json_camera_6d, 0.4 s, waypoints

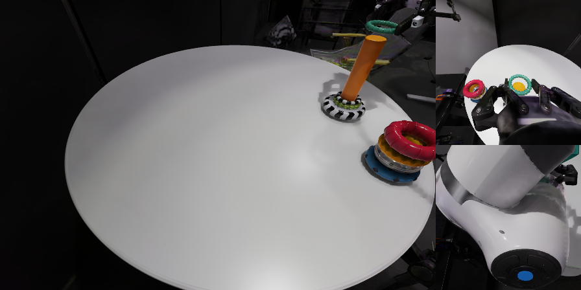R 341 -248 429, -80 58 16, -36 -67 65, 65. Camera 359, -1 -69 -72
{"arm": {"position": [0.341, -0.248, 0.429], "rotation": [-0.480, -0.466, -0.743, -0.356, -0.671, 0.651], "gripper": 0.065}}

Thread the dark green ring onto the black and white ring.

{"arm": {"position": [0.336, -0.242, 0.443], "rotation": [-0.475, -0.473, -0.742, -0.352, -0.670, 0.653], "gripper": 0.045}}
